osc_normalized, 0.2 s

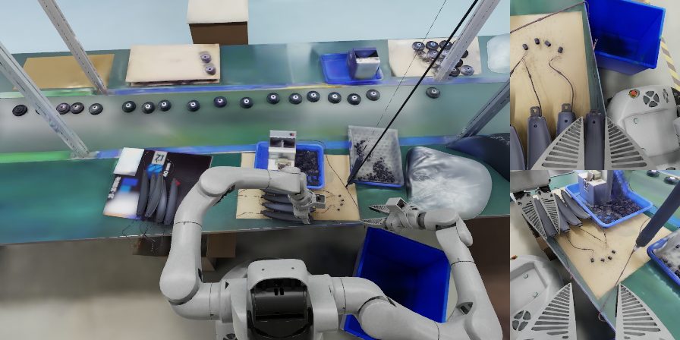R 360 -428 97, 40 48 -78, 77 -64 -1, 69. L 383 -185 33, -5 -25 -97, -99 17 0, 30. Camera -95 39 1341, 49 0 -87, -4 -100 -2

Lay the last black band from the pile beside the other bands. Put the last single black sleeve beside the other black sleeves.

[0.003, -0.003, 0.001, 0.000, 0.000, 0.000, -0.16, 0.000, 0.000, 0.000, 0.000, 0.000, 0.000, 0.62]
